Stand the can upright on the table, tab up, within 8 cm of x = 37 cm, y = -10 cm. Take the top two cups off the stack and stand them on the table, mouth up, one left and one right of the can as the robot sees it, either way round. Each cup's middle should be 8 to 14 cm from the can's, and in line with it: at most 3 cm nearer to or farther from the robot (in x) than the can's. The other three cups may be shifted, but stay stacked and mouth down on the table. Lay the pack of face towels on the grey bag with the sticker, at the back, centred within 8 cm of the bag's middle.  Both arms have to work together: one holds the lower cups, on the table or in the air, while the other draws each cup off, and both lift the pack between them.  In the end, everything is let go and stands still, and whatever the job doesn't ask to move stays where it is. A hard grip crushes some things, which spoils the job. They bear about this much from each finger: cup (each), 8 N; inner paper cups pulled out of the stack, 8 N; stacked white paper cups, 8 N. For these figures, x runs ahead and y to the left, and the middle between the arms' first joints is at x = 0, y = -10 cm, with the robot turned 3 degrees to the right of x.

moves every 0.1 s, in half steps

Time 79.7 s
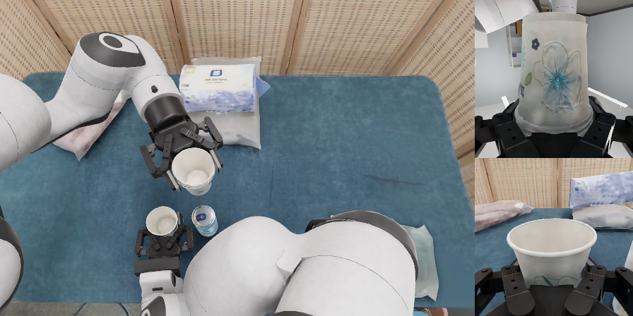C568 R459701295490525596599501510057e530584250 L489627294547494412588501547070e426578257

R488538510
R491532511
R491528511
R492528509
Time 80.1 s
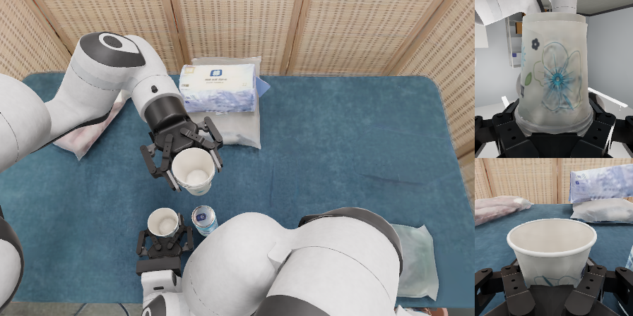C568 R459705295490526596599501510057e528588252 L489627294547494412588501547070e426578257

R492524509
R492524509
R492524509
R492524509
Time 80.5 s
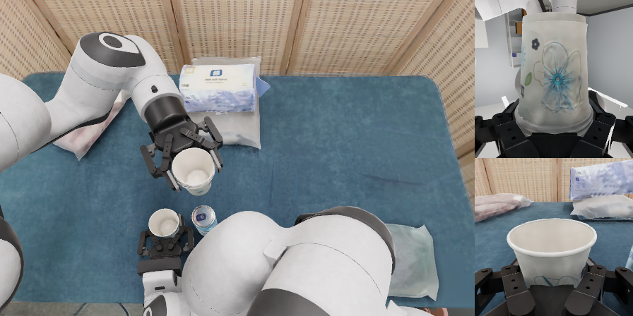C568 R459707295490526596599501510057e527589253 L489627294547494412588501547070e426578257

R492520509
R492516509
R490510509
R492508509
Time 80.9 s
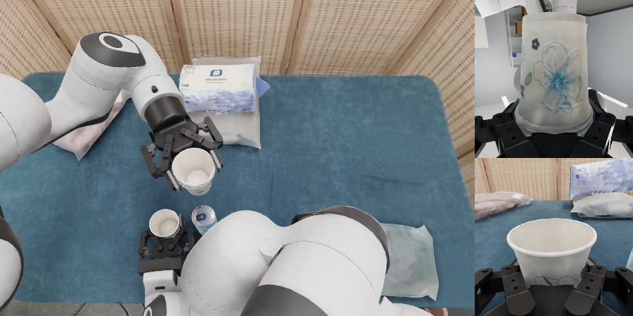C568 R459709295490526596600501510057e527591253 L489627294547494412588501547070e426578257

R492506509
R495504506
R499504503
R500504500
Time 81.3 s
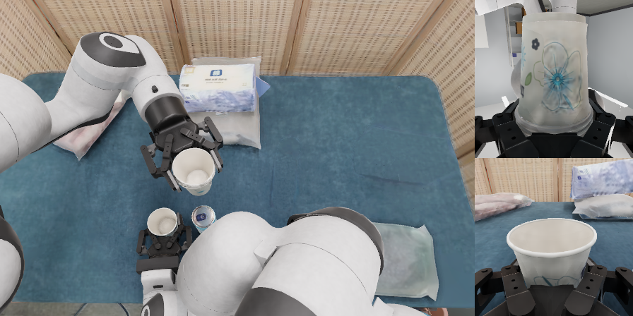C568 R458709296490525596599500510057e525591253 L489627294547494412588501547070e426578257

R502504499
R502504499
R502504499
R502504499
R502504499
R502504499
R502504499
R502504499
R502504499497502499528
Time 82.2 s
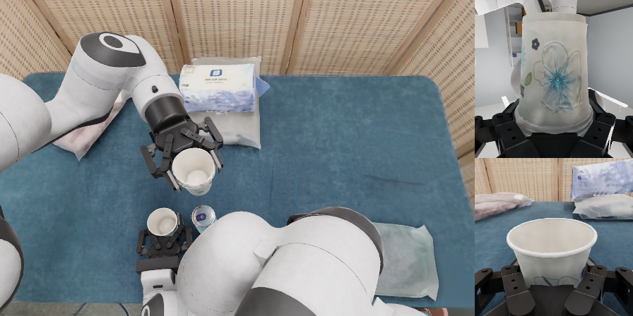C568 R458709296490525596599500510058e525592253 L489627294547494412588501547070e426578257

R502504499497502499528
R502502499498502501525
R501496502500502500513
R501492502
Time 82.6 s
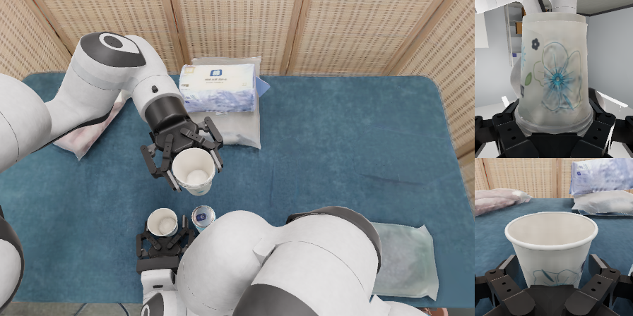C568 R458711296491526596600499509085e525592254 L489627294547494412588501547070e426578257

R501490502
R500490500
R500490500
R500490500
R500490500
R502490499
R502492499
R505490488
R505490477
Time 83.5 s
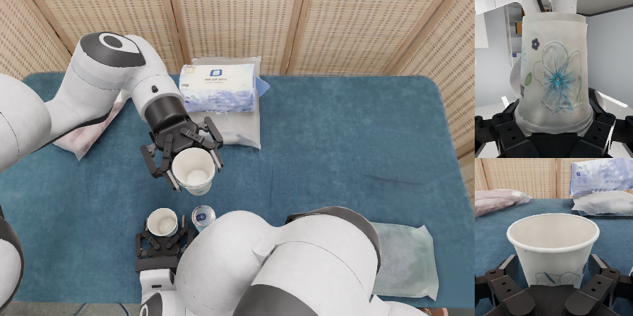C568 R458710296492526596600500508085e525592254 L489627294547494412588501547070e426578257

R508488458
R510484440
R512476427
R512466420
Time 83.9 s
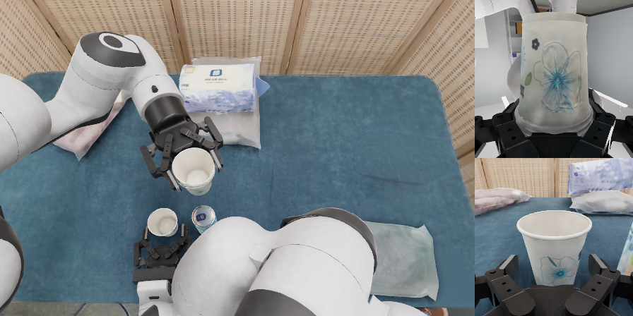C568 R458709290493527596600499507085e524592253 L489627294547494412588501547070e426578257

R510422434503496503500
R510382451506494505500
R521348472507494502500
R536334488509492495500
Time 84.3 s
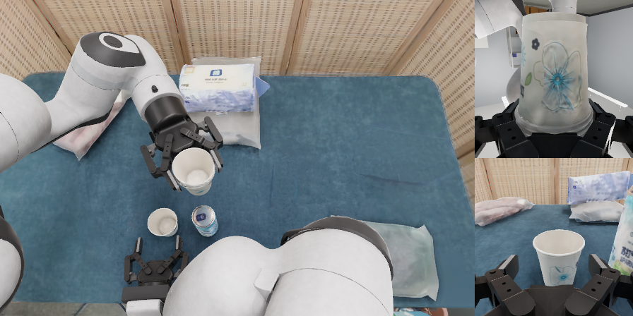C568 R457695281494527596600499507085e527581245 L489627294547494412588501547070e426578257

R563338507512490486500
R585348517515488481500
R600356523514490483500e561354231
R608360524512492486500
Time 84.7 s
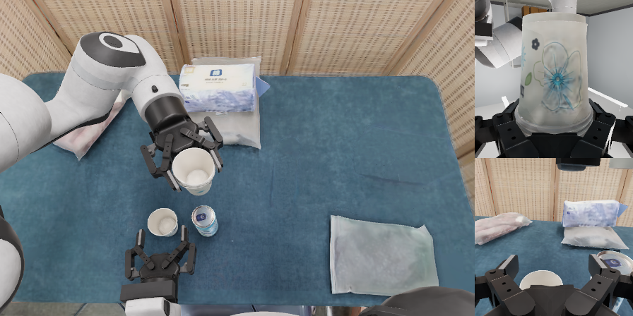C568 R464677283492526596599494509085e538562227 L489627294547494412588501547070e426578257

R610356524510494493500e507434101
R586384514513496494500e492470173
R588368514513498502500e504508190
R588360514507496515500
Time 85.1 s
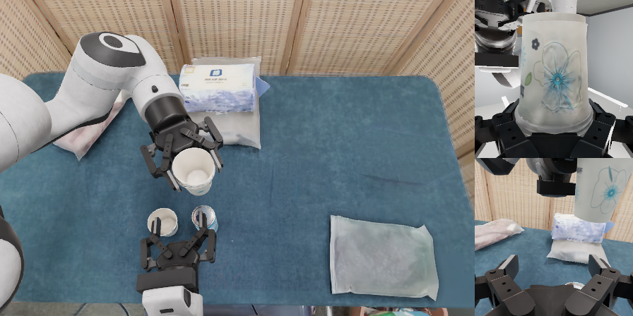C568 R475662288491527596599489512085e539553186 L489627294547494412588501547070e426578257

R591358515498496526500
R568390535499496523500
R543432549499496517500
R520478550499498511500
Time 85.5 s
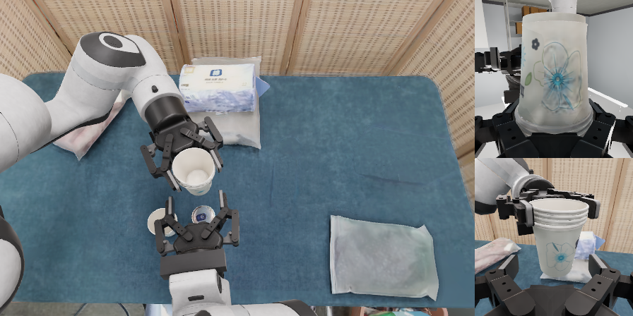C568 R486642294488524596599497513085e543557162 L489627294547494412588501547070e426578257

R501510550494496508500
R491520551494496506500
R487520550494496506500
R486520549494498506500
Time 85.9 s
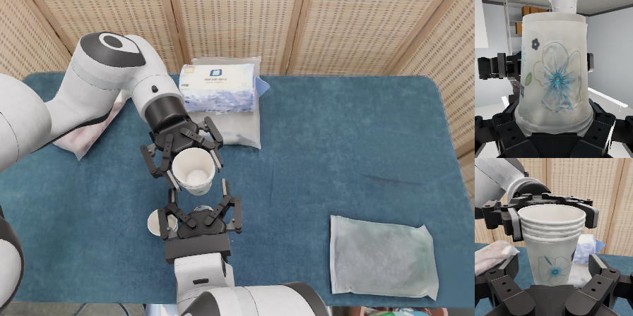C568 R486641299487524596599498514085e543556167 L489627294547494412588501547070e426578257

R486520542494498506500
R487518538495498506500
R490516535495496504500
R491514532
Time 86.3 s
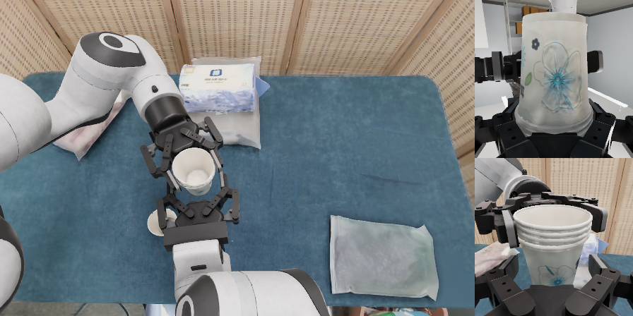C568 R485642303487525596599499513085e542554173 L489627294547494412588501547070e426578257

R492512534
R493512530
R495512525
R495514518
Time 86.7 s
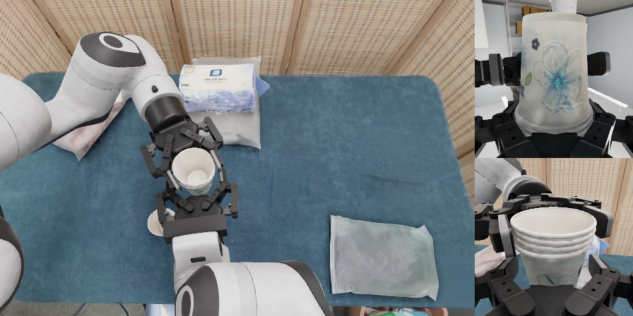C568 R485642305487526596599499514085e542554175 L489627294547494412588501547070e426578257

R497514516
R496512514
R496512514
R498512513
